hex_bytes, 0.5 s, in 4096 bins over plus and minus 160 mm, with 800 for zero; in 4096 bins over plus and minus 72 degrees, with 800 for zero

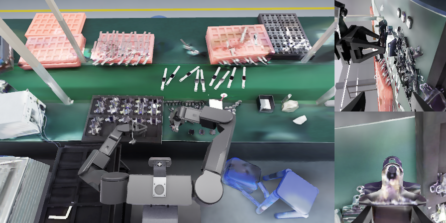R 24 1224 554, -26 96 -3, -96 -26 14, 36. L -174 1209 511, 97 18 14, -18 98 -2, 45. Camera 1352, -2 88 47, 100 2 0

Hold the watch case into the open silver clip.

8226A0A5890085670DBE77F782D7D77EC801808892
